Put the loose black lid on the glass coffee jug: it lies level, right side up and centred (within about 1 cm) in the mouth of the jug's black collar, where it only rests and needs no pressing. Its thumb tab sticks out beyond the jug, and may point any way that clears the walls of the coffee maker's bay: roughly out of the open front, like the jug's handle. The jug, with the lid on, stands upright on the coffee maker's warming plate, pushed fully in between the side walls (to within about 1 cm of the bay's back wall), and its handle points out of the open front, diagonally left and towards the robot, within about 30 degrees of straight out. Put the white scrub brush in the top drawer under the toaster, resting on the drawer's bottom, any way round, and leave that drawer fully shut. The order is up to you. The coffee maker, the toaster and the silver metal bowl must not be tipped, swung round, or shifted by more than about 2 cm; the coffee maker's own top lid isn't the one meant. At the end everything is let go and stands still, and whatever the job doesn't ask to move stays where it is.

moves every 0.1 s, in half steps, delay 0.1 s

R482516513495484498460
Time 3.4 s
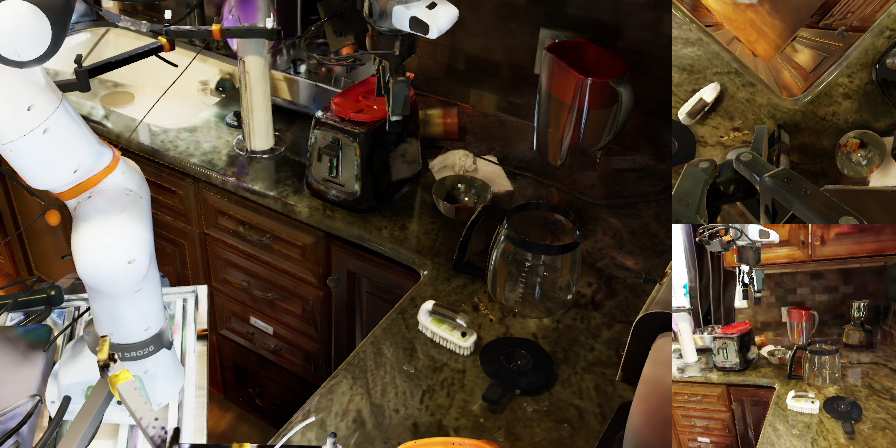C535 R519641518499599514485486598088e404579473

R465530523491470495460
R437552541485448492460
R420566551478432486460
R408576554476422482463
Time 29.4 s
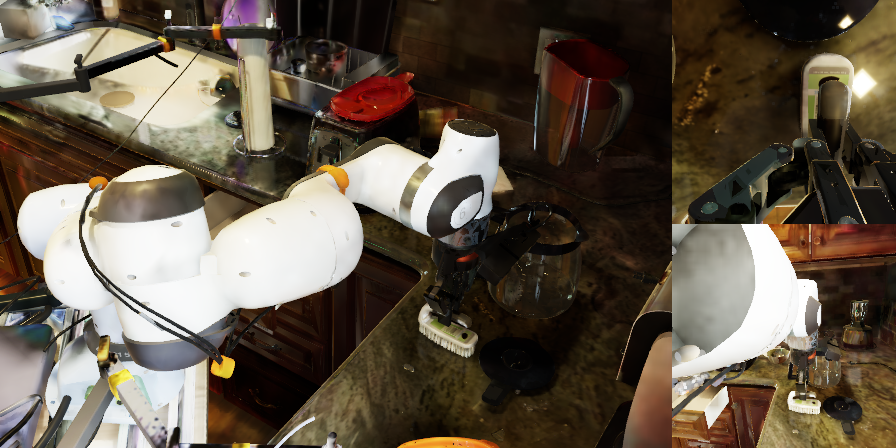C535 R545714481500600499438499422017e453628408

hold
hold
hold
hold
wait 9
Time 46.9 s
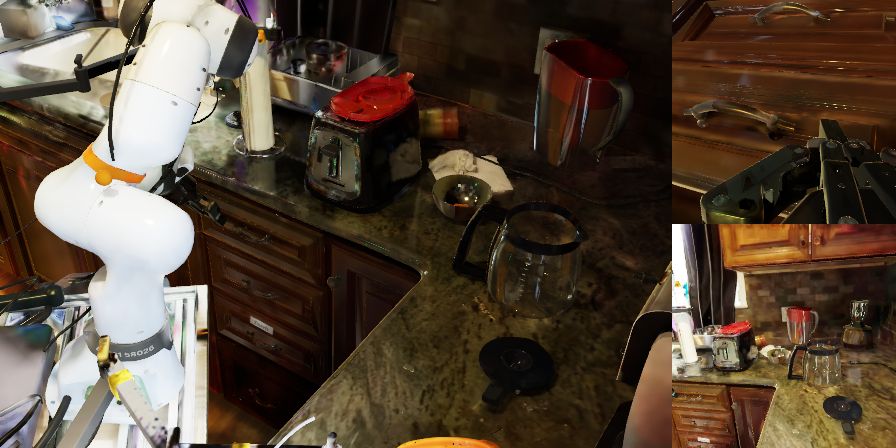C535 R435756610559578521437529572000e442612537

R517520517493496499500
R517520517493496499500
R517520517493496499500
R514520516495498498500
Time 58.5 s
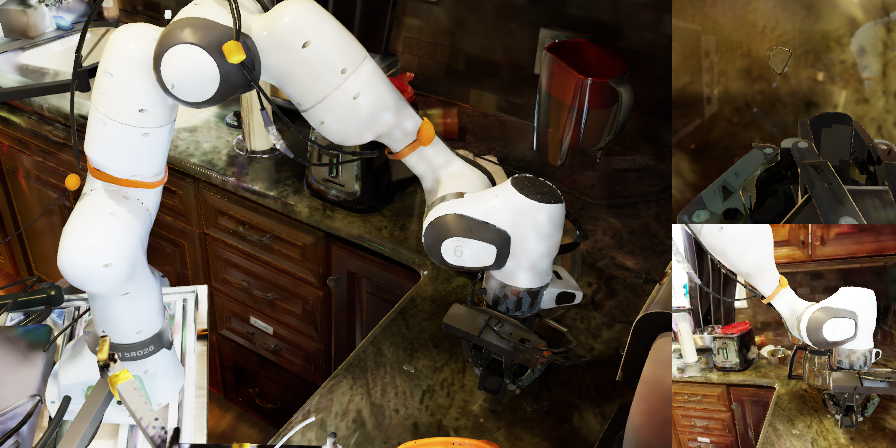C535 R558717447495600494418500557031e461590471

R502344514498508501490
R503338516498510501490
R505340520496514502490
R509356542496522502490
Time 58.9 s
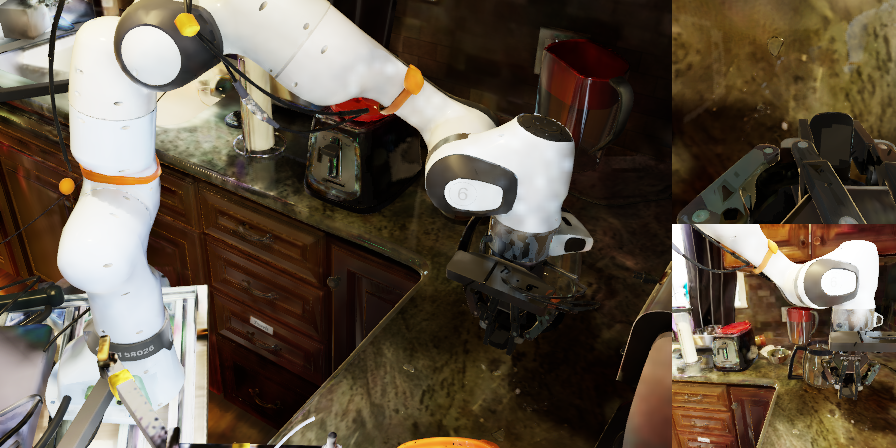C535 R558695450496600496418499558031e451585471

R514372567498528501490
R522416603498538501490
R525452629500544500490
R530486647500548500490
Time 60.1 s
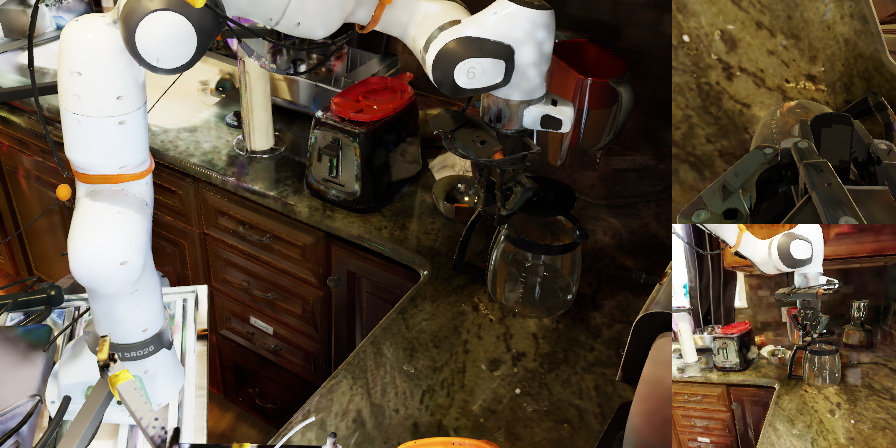C535 R562676500499600499455500590031e447583479

R530506508502510499490
R528506509502510499490
R528506507502510499490
R523508507502506499490
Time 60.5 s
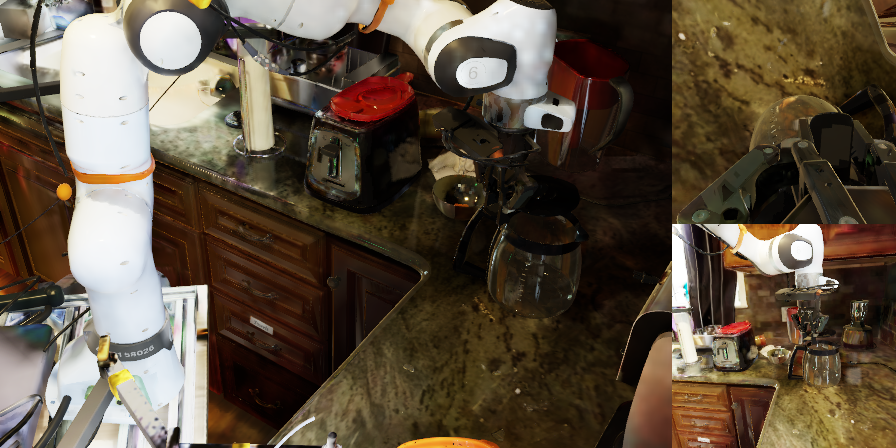C535 R563676500499600500457500591031e448583479

R518506505
R511504504
R504500503
R499498503
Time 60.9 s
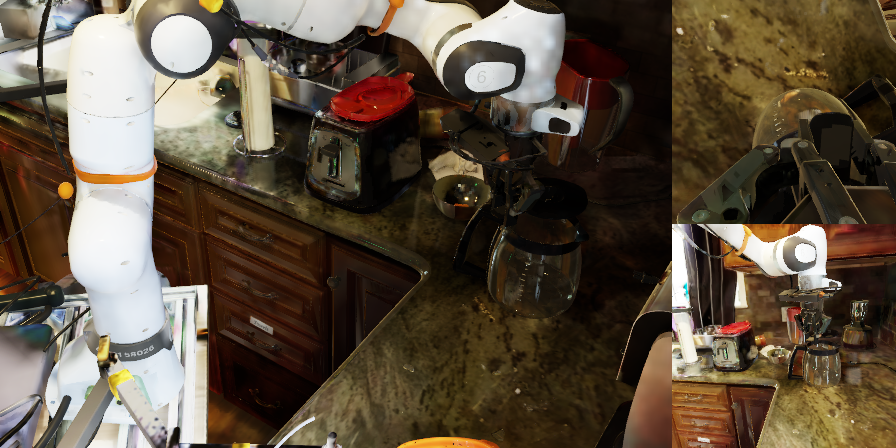C535 R566677501499600500460499591031e450584480

R496496502
R496496500
R495498498
R495498498
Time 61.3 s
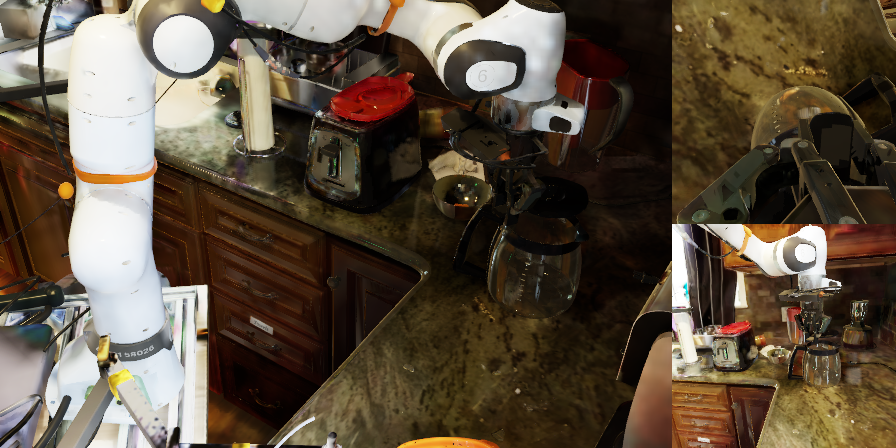C535 R567677501500600500459500591031e451585480

R495498498
R495498498
R495498498
R495498498
R495498498
R495498498
R495500498
R495502498
R495502498
R495502498
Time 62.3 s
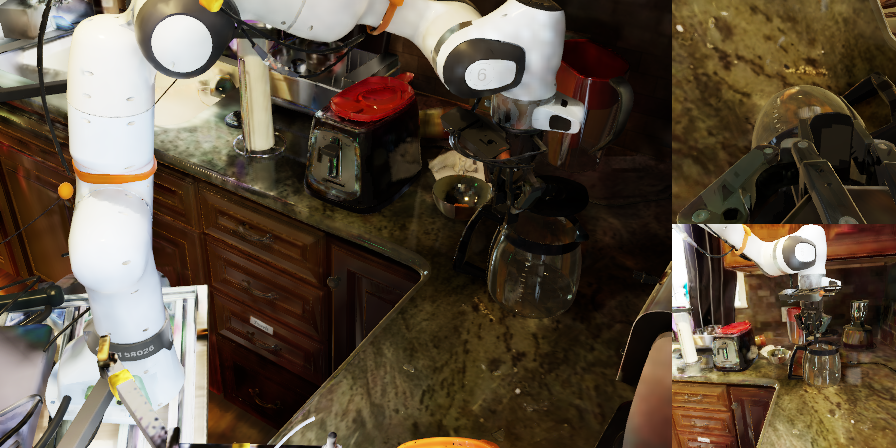C535 R566676501500600500459500591031e450584480

hold
hold
hold
hold
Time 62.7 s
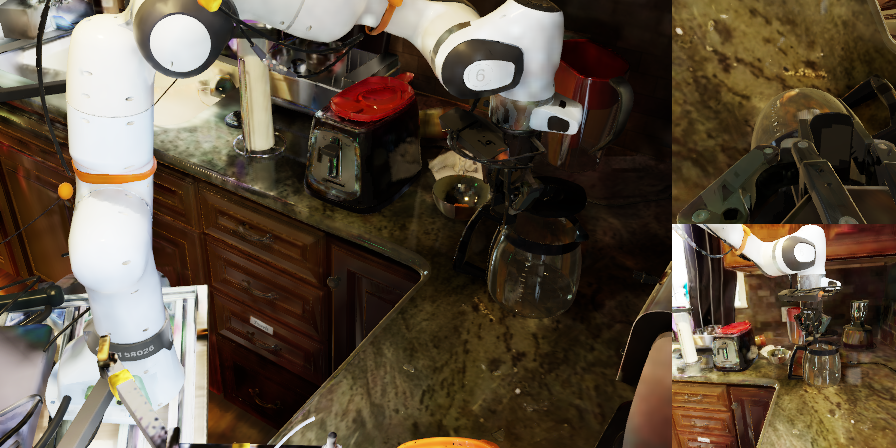C535 R566677501500600500459499591031e450584480

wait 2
R500518500
R498532501
R498540501
R499536503
R502532504
R504528505
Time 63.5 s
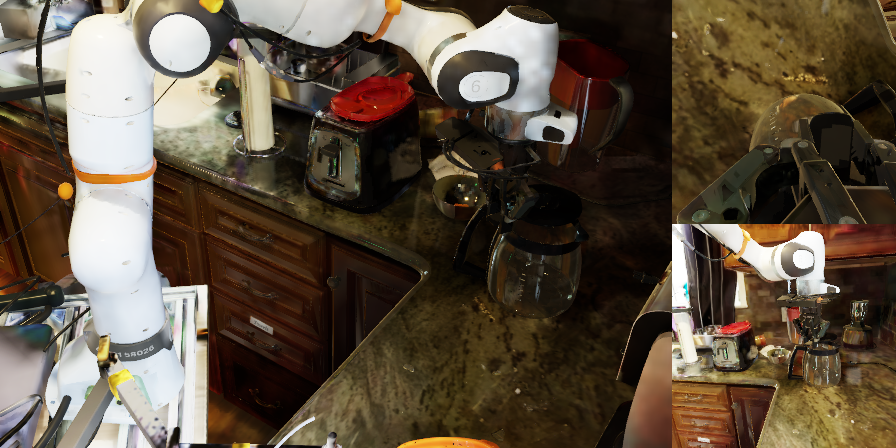C535 R565681501500600500459499591031e450584480

R506526504
R509522505
R509522505
R511524504
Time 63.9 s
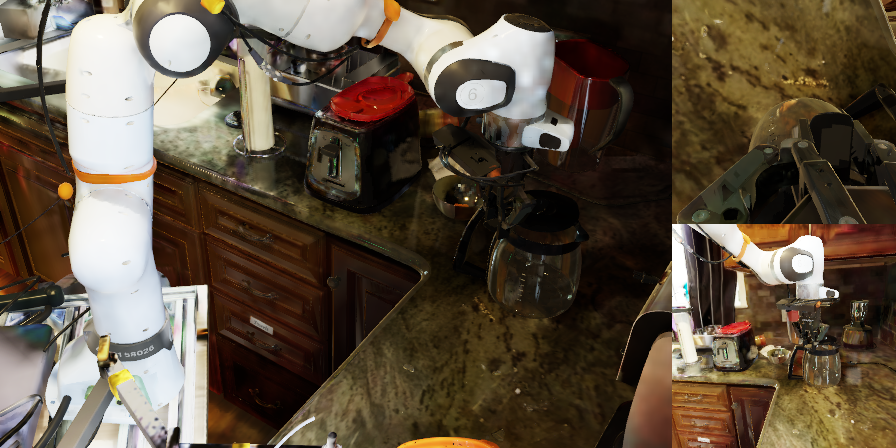C535 R564684501500600500459500591031e450584480

R511528504
R511524506
R511520506
R511514506
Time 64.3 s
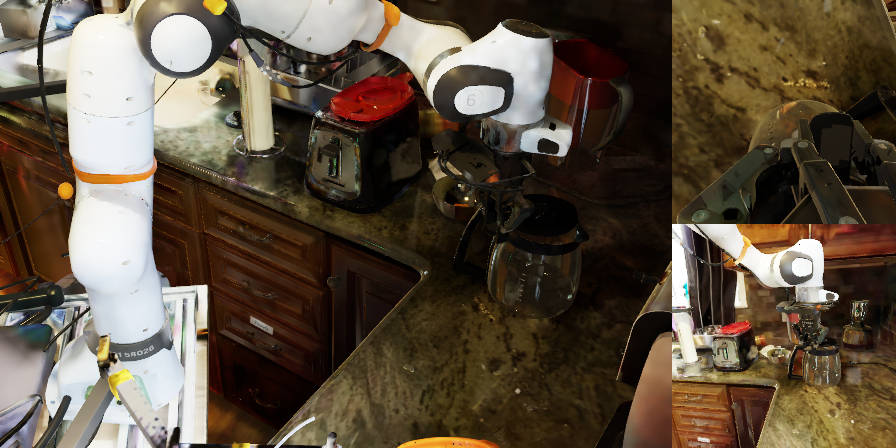C535 R564686501500600500459500591031e450584480

R511510506
R511510506
R511510506
R511508504
R509506505
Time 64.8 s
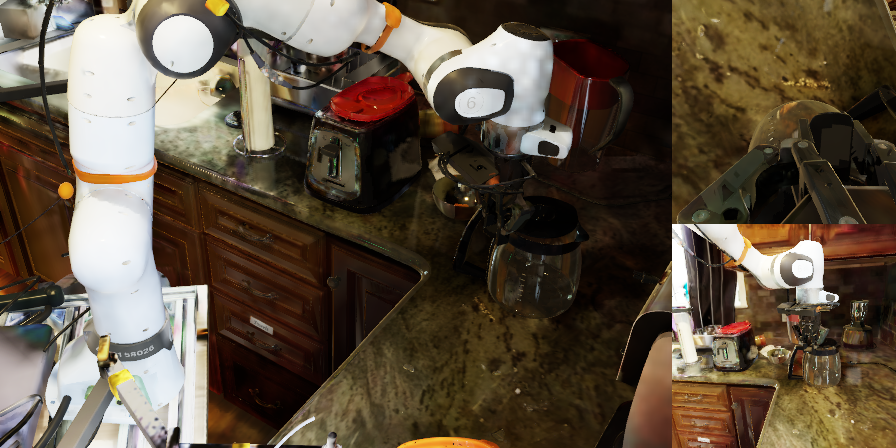C535 R564687501500600500459500591031e451585480

R509502505
R508498503
R506496504
R504496500
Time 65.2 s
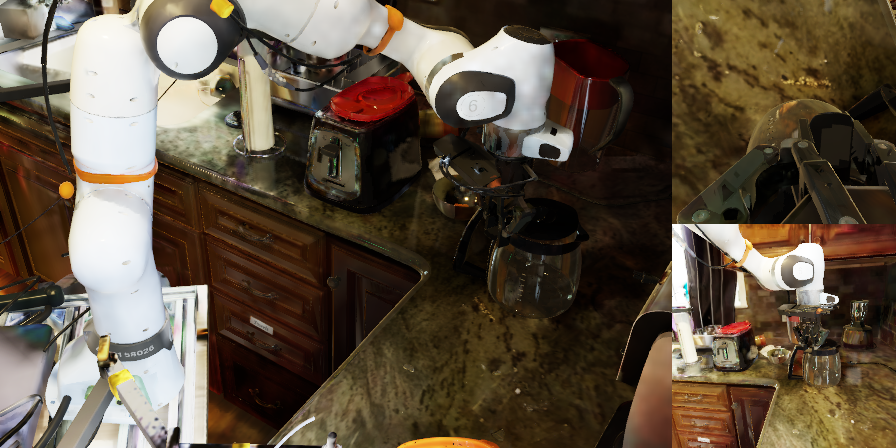C535 R565688501500600501459500591031e452585480

hold
hold
hold
R496500497
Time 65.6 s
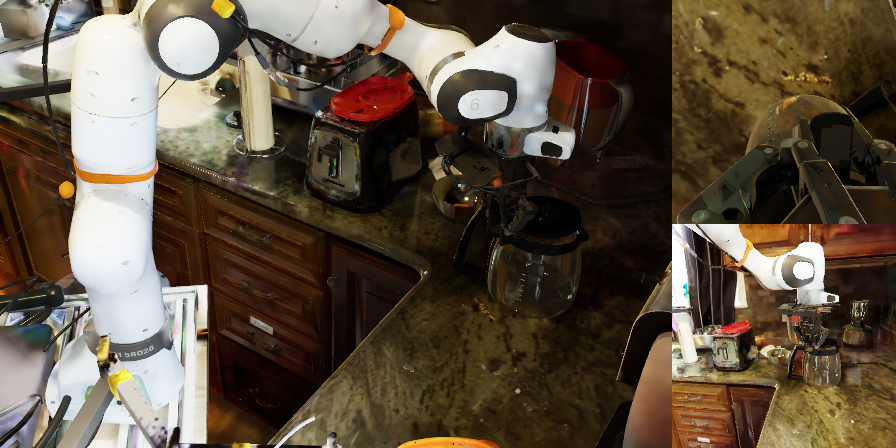C535 R566687501500600501459500591031e452585480

R496500497
R496500497
R496500497
R496500497
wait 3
R498498501498500501518
R498498501500500500518
R500498500500500500518
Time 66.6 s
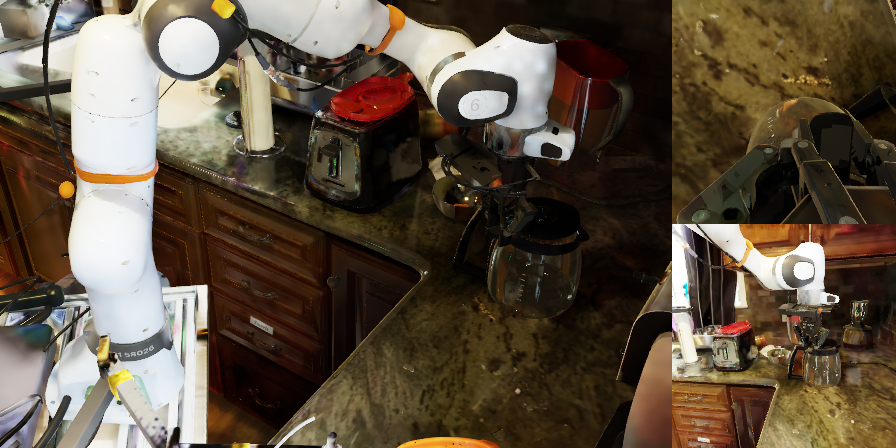C535 R565687501500600501459499591035e452585480

R500498500500500500510
hold
hold
hold
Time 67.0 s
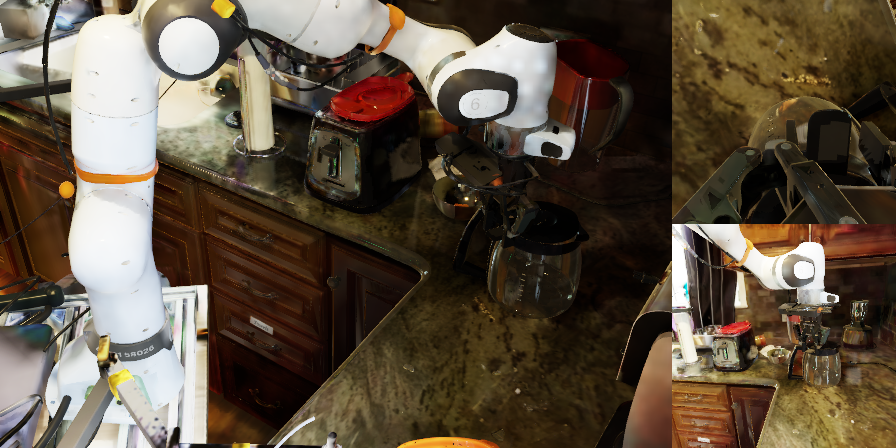C535 R565687501500600501459499591050e452585480

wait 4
R499476498
R500452500
R496442511499516498500
R493440523499532494500
R484456536500550491500
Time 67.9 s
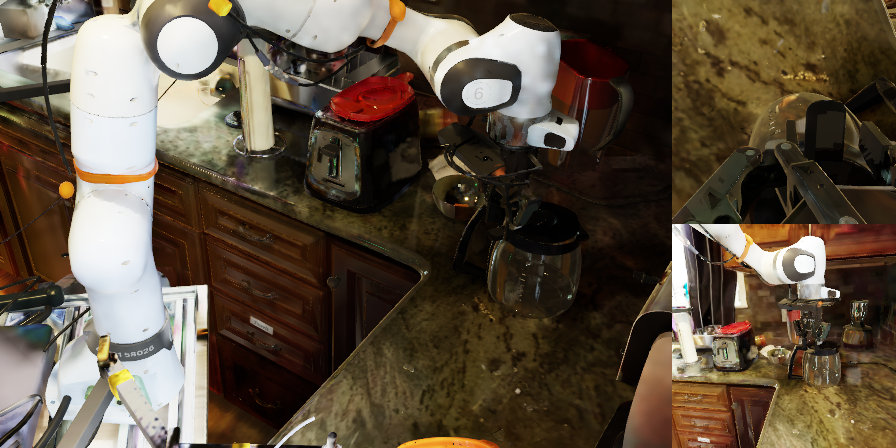C535 R566681502500600501464499593050e451585480

R479472545500560491500
R476488549500566491500
R476502549498570490500
R485520547497570488500
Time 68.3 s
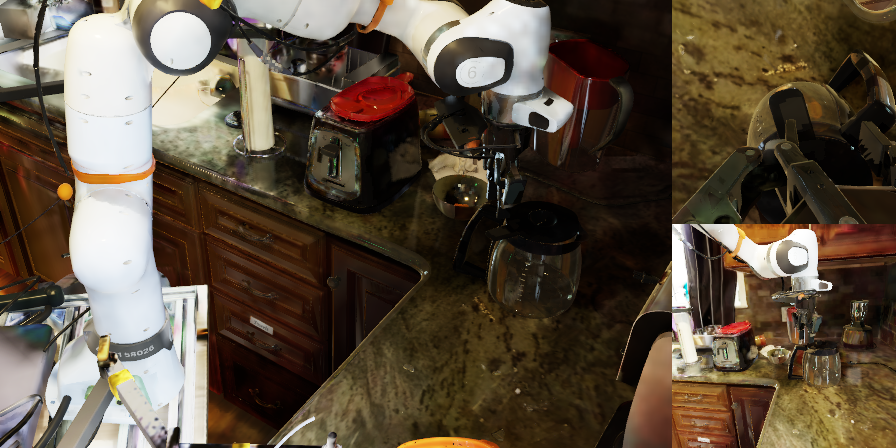C535 R565677509502600501491499600050e449584481

R493532547496570486500
R501544548496570486500
R508552549497570488500
R512552545497562488500
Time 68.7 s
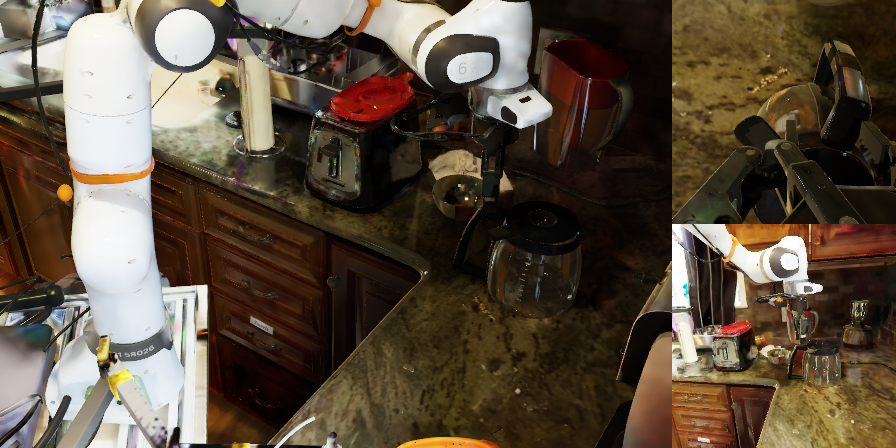C535 R563680516506600498526501597050e448584483

R516550539498554490500
R514538524498534492500
R511522515498520492500
R511510506499510494500
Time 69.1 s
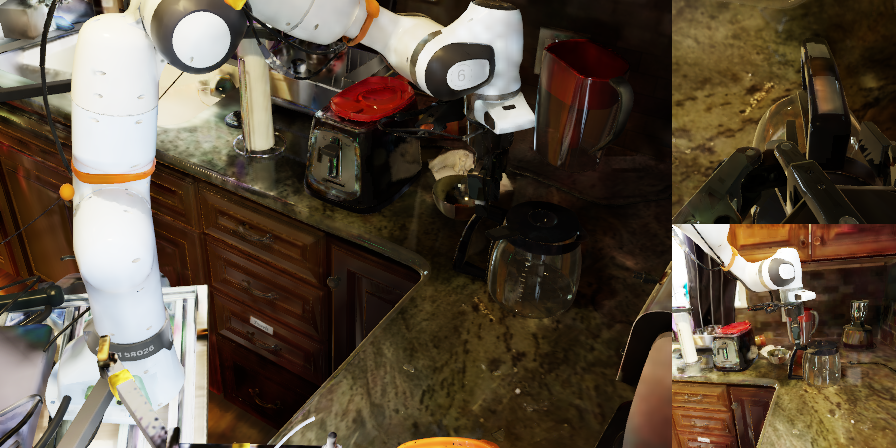C535 R564687522507600495550501587050e451585485

R511504504499506494500
R511504504499502494500
R511504504499502494500
R506504504
